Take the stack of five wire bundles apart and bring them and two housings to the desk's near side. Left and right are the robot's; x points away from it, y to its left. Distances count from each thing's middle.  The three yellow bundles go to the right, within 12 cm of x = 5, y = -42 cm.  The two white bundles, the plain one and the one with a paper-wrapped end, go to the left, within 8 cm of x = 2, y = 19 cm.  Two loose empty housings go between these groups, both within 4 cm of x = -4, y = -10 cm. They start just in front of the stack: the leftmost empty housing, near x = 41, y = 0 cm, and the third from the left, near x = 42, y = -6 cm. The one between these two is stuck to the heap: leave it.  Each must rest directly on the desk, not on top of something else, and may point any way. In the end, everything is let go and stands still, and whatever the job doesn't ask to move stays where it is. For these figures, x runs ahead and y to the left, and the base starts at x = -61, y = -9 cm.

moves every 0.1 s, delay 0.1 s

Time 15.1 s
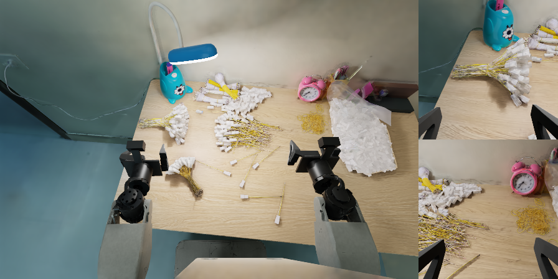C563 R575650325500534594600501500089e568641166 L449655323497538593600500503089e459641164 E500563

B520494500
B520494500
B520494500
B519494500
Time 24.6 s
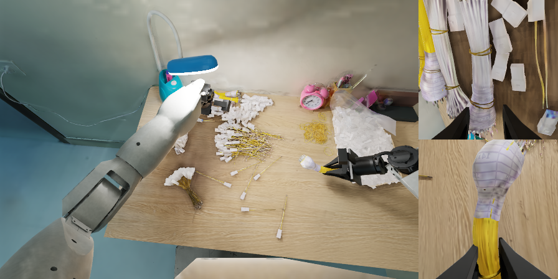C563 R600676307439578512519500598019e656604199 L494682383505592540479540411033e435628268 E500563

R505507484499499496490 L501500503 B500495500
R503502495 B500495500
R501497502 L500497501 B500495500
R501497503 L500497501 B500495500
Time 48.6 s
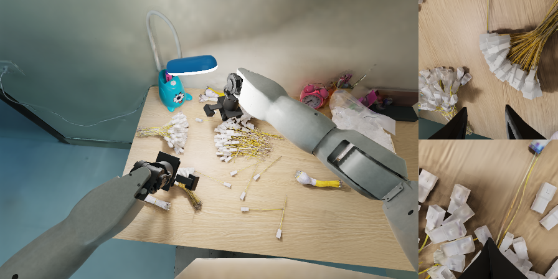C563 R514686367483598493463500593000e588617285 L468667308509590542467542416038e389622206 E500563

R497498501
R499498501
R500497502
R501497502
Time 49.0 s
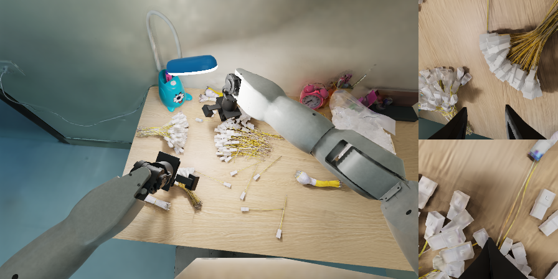C563 R513686367483598493462500593000e587617285 L468667308509590542467542416038e389622206 E500563

R501498501
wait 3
R503500498501500496500
R506501497503500491500
R503503497503500493500
R500501500
R500502500
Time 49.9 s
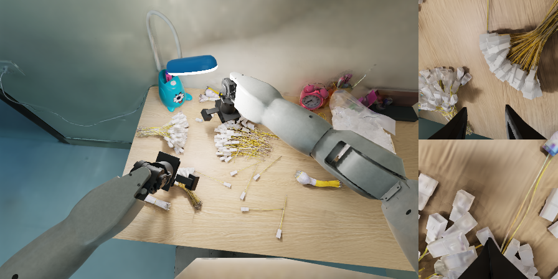C563 R514687365491600496462500593000e587617285 L468667308509590542467542416038e389622206 E500563

R501503500
R499502500
R497501501
R493501501
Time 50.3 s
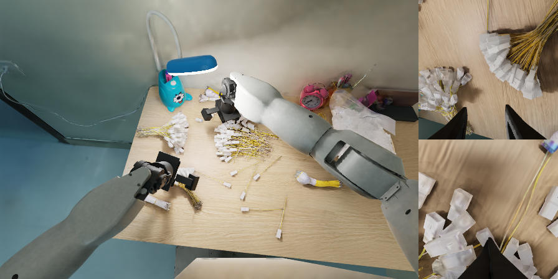C563 R514688366491600496463500593000e587617285 L468667308509590542467542416038e389622206 E500563

R490500501
R488499500
R489500499
R492500499
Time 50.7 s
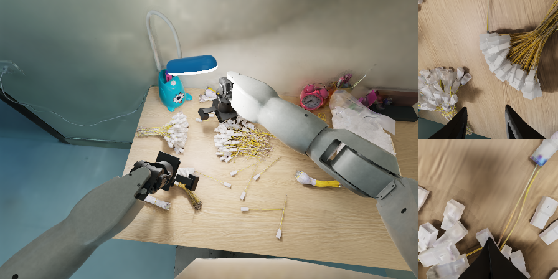C563 R511688367491600497463500593000e584616286 L468667308509590542467542416038e389622206 E500563

R494500499
R497500499
hold
hold
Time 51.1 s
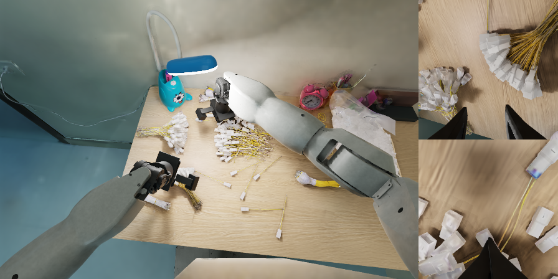C563 R509688366491600497463500593000e583616286 L468667308509590542467542416038e389622206 E500563

hold
R496500499
R492499499
R487499498
R483499496
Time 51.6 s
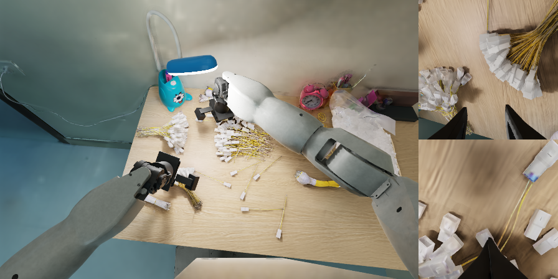C563 R508688367491600497463500593000e581616286 L468667308509590542467542416038e389622206 E500563

R483499496
R484500496
R490499498
R495499499
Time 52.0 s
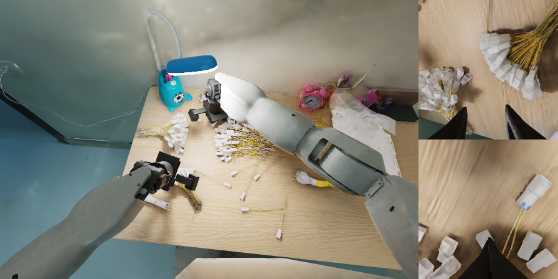C563 R502688365491600497463500593000e578617287 L468667308509590542467542416038e389622206 E500563

R499496499
R500491500
R501489500501493500514
R502489500503486499514
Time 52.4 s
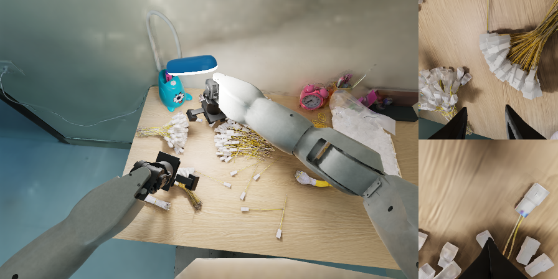C563 R500687364491600497461500592000e577616287 L468667308509590542467542416038e389622206 E500563

R504493502504483499526
R505495504504484499515
R505496503504484499509
R504495502504484499500
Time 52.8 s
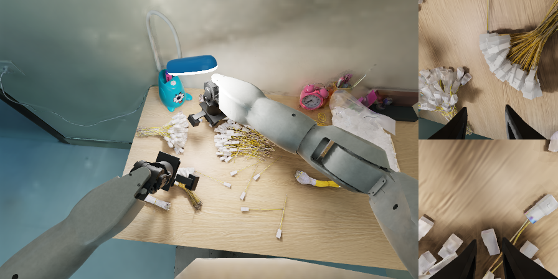C563 R501686364493600499441497581026e580615288 L468667308509590542467542416038e389622206 E500563

R503493502504483499500
R503492504504483499500
R503492504503490500500
R502494504
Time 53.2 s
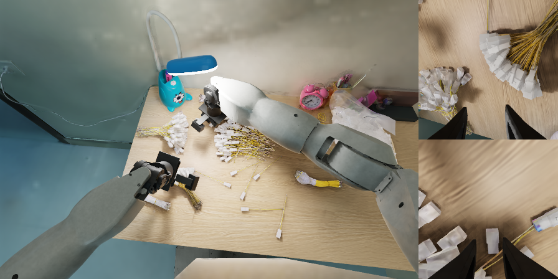C563 R502686364494600502425494566026e583614289 L468667308509590542467542416038e389622206 E500563

R502496503
R501496502
R500496501
R501496502
R501497501
R501497501
R500498501
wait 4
R498502499500500499500
R497505499501500498500
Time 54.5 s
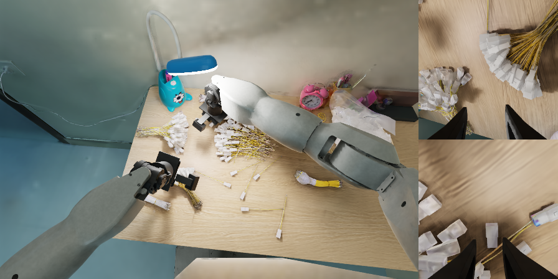C563 R502685364494600503424493564026e583613289 L468667308509590542467542416038e389622206 E500563

R497508500
R496510498
R497510498
R499508498
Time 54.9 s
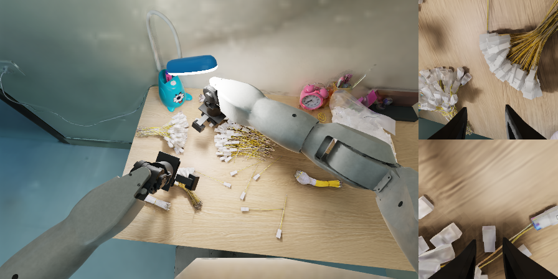C563 R502687365495600505424493565026e582613289 L468667308509590542467542416038e389622206 E500563

R499506498499500500490
R499505497499500500490
R498504497499500500486
R498503497499500500493
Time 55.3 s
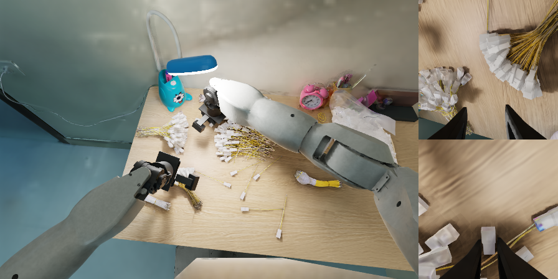C563 R502689366496600505424494565014e581613289 L468667308509590542467542416038e389622206 E500563

R498502496
R498502496
R499502497
R500502497
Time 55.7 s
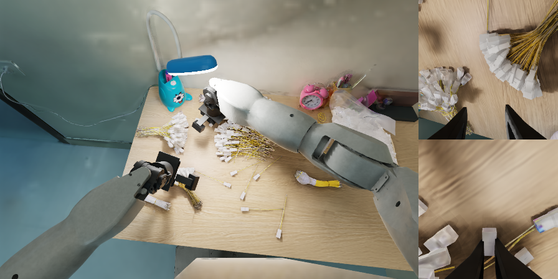C563 R502689366496600505424494565011e581613289 L468667308509590542467542416038e389622206 E500563

R499501497
R499498497
R500494498
R501487498
R501481498
R502484501
R504491504
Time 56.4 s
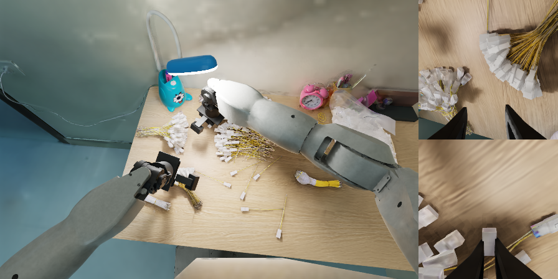C563 R501686363496600504423494564011e582614289 L468667308509590542467542416038e389622206 E500563

R503494505
R502495504
R502495504
R502496504
R502496503
R501497502
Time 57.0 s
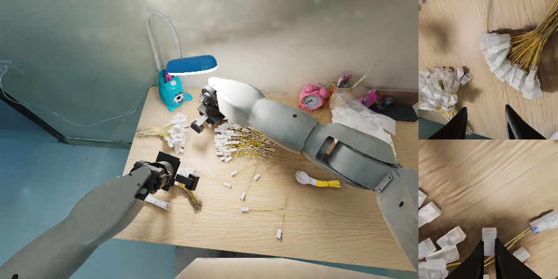C563 R501685363496600504423494564011e582613289 L468667308509590542467542416038e389622206 E500563

R500498501
hold
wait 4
R499489495500500502500
R499480490500499504500
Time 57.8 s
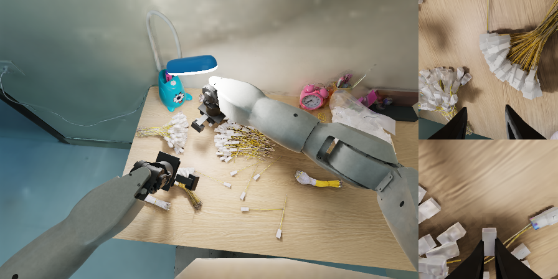C563 R501685364496600504424494564011e584613289 L468667308509590542467542416038e389622206 E500563

R500474477497498507500
R504477467493498508500
R507485454489497508500
R509493446488497508500
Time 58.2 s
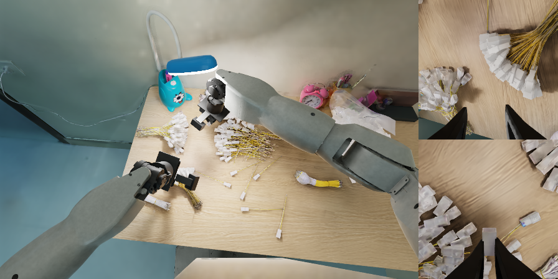C563 R500673356485599499423489563011e592613287 L468667308509590542467542416038e389622206 E500563

R513498443489497507500
R517500443490496506500
R524501444491496505500
R529501446492497504500e544499473
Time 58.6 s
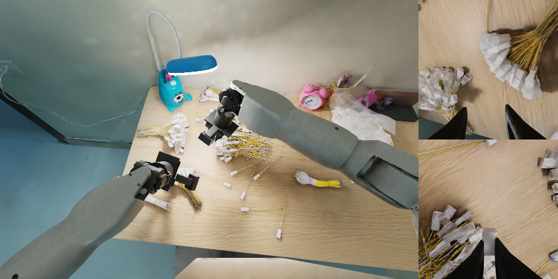C563 R504671334476596483421491560011e604616278 L468667308509590542467542416038e389622206 E500563

R530504444493497503500e545496472
R531505444495497502500
R524506441497498501500
R520507438497498500500
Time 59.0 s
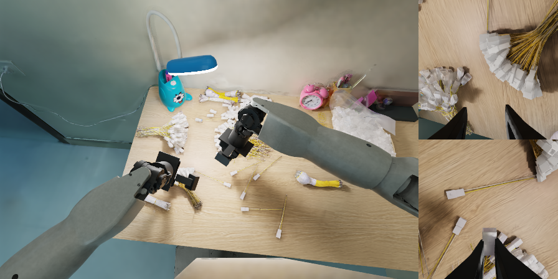C563 R515670314473593475419492558011e620616268 L468667308509590542467542416038e389622206 E500563

R518508435498497500500 L510500511500499500500
R517508434499497500500 L519500522501498499500
R515509434501497499500 L532497539502496498500
R513511436502498498500 L538496547502495498500
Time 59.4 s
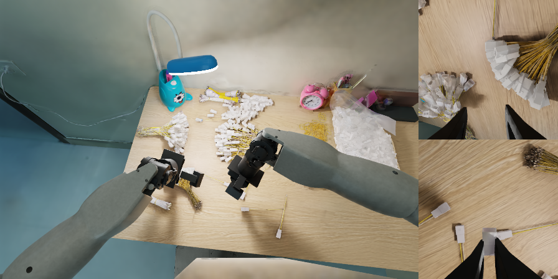C563 R521673290473592473417492555011e631616256 L472668312508591541468542415038e395626211 E500563

R505511442503498497500 L542496554502495498500
R499510448504498497500 L545495557503495497500
R494508460504498497500 L543495556502496498500
R494506468504499498500 L541496554502496498500
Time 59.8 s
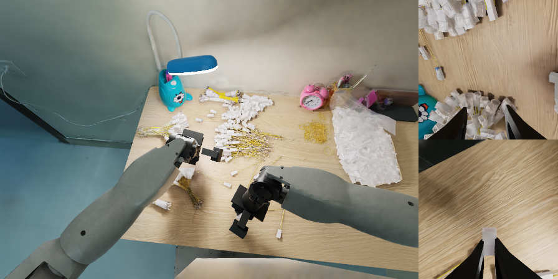C563 R523678270479595477415494552011e637616247 L487669331507590544475544414038e412636227 E500563

R496502483 L534499552501497498500
R498500492 L527501550
R499499498 L520503548499499500500
L514504546
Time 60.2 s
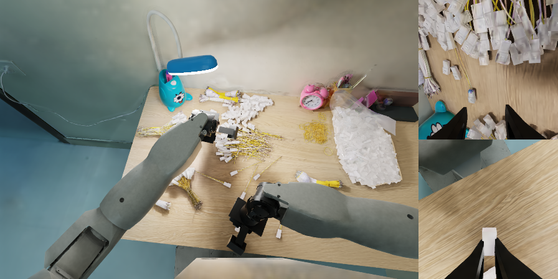C563 R523679263481596479415494552011e637618244 L499671350507590544479544413038e428639243 E500563

L513503545499500500500
L513504543
L513504540498500499500
L512503539
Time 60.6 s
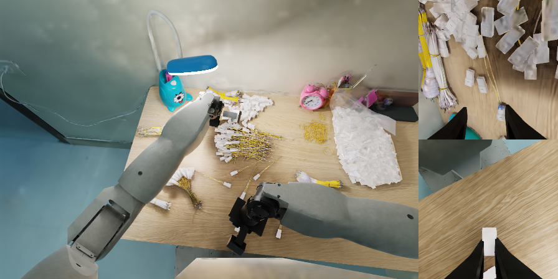C563 R522679263480596479415494552011e637618244 L503674367506591542479542412038e438637255 E500563

L509503536497500500500
L507502535496500500500
L505502533495500500500
L505502531496500500500
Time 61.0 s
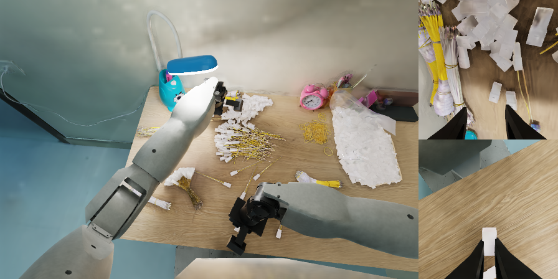C563 R522679263480596480415494552011e637618244 L506678380507593536479537409038e447632266 E500563

L504504528496500500500
L504505525495500500500
L503507519496500500500
L503506515
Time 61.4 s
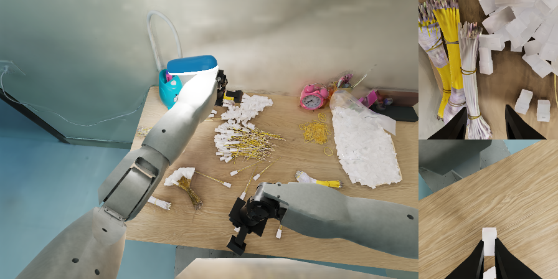C563 R522679263480596480415494552011e637618244 L506681389506595530479530407038e455627275 E500563

L502505508
L502504504
L501503501
hold
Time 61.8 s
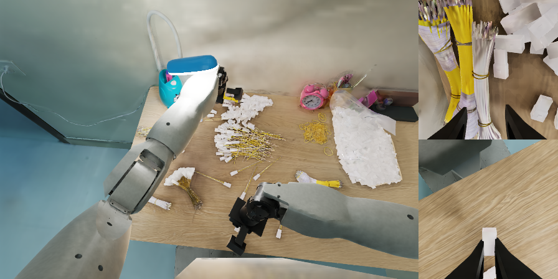C563 R522679263480596480415494552011e637618244 L507683393506595529479530407038e458624278 E500563

hold
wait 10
R500506500 L500503501500500500494
R500513500 L500507502500500500494
R501516500 L501511503
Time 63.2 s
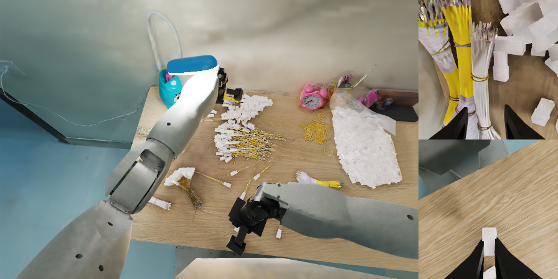C563 R522680264480596480415493552011e637618244 L507684393507595530479530407034e459624278 E500563

R501516499 L501512504
R500512498 L501509504
R499509498 L501506504
R499506498 L501504502499500500469
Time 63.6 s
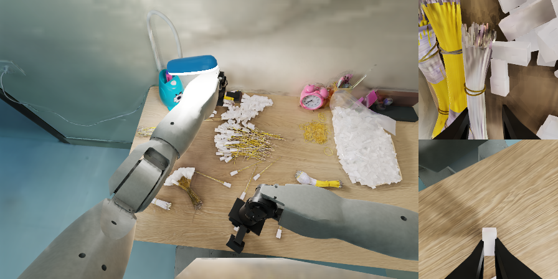C563 R523686264480596480415493552011e636619243 L507689394507595529479530407032e461624279 E500563

R499504499 L500504502500499500469
R500502499499499500516 L500501500499499500482
R500501498499499500516 L499500499499500500486
R500494498500500500510 L499497498501500500487
